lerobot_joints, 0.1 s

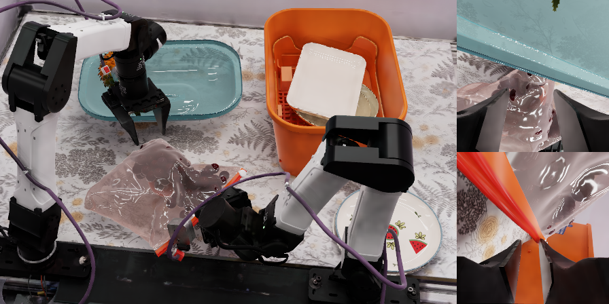R joints 89 88 20 27 49 -57, 152 -35 63, 76 48 -44, 36 24 90, 24. L joints -22 109 82 -65 3 -59, 291 150 75, -4 -4 -100, 61 -79 0, 54. Camera -694 -139 1145, 66 8 -74, 12 -99 0
{"right_j1.pos": 89.2, "right_j2.pos": 87.6, "right_j3.pos": 20.3, "right_j4.pos": 26.6, "right_j5.pos": 49.1, "right_j6.pos": -56.8, "right_grip.pos": 27, "left_j1.pos": -21.6, "left_j2.pos": 109.2, "left_j3.pos": 82.4, "left_j4.pos": -64.7, "left_j5.pos": 2.5, "left_j6.pos": -58.8, "left_grip.pos": 61}

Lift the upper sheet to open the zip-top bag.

{"right_j1.pos": 95.8, "right_j2.pos": 90.7, "right_j3.pos": 25.1, "right_j4.pos": 17.7, "right_j5.pos": 58.6, "right_j6.pos": -46.5, "right_grip.pos": 27, "left_j1.pos": -21.7, "left_j2.pos": 109.5, "left_j3.pos": 81.5, "left_j4.pos": -64.4, "left_j5.pos": 2.2, "left_j6.pos": -57.9, "left_grip.pos": 60}
